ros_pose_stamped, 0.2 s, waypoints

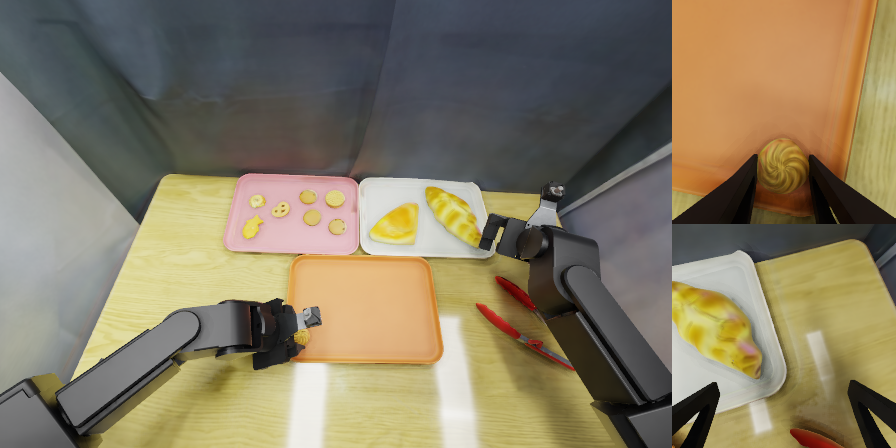R 487 -334 96, 55 -19 -81, -32 -95 0, 99. L 315 87 18, 8 -48 -87, -98 -19 1, 39. Base. Camera 215 25 615, 50 -2 -86, 0 -100 2
right_pose: {position: {x: 0.4866, y: -0.3344, z: 0.0958}, orientation: {x: 0.939, y: -0.155, z: 0.302, w: 0.049}}
right_gripper: {position: 0.0995}
left_pose: {position: {x: 0.3154, y: 0.0871, z: 0.0184}, orientation: {x: 0.748, y: -0.613, z: 0.192, w: 0.165}}
left_gripper: {position: 0.0386}
base: {forward: 0.0000, left: 0.0000, turn_left: 0.000}

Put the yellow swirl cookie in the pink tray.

right_gripper: {position: 0.1000}
left_pose: {position: {x: 0.3148, y: 0.0863, z: 0.0401}, orientation: {x: 0.745, y: -0.616, z: 0.194, w: 0.164}}
left_gripper: {position: 0.0340}
base: {forward: 0.0000, left: 0.0000, turn_left: 0.001}
